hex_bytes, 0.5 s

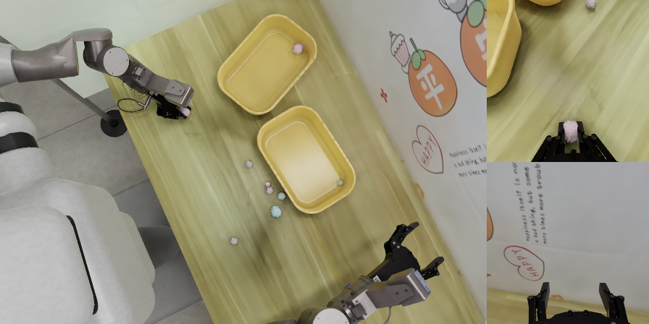R 344 837 -45, 80 27 54, 56 1 -83, 70. L -147 1083 273, 51 82 -26, -46 0 -89, 16. Camera 1097, 0 99 13, 100 0 0

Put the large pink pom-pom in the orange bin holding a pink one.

8008008008008008000008DE7C1731896881803FFF
